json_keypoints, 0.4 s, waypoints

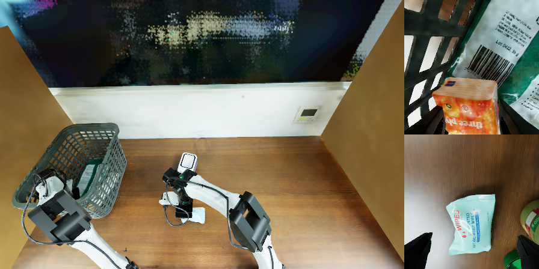R 257 88 99, -1 13 -99, 100 2 -1, 77. L 283 633 64, -1 25 -97, 50 -83 -22, 51. Camera -48 -7 894, 69 1 -73, 0 -100 -2
{"right": {"points": [257.9, 72.7, 217.7, 208.1, 87.0, 99.0, 305.2, 88.7, 98.2]}, "left": {"points": [284.1, 602.6, 179.9, 301.0, 603.5, 55.9, 265.3, 662.5, 71.7]}}

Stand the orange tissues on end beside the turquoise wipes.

{"right": {"points": [258.5, 72.3, 217.3, 208.3, 86.2, 98.5, 306.9, 88.0, 97.9]}, "left": {"points": [297.1, 601.4, 197.6, 312.6, 607.3, 74.8, 281.7, 658.6, 88.8]}}
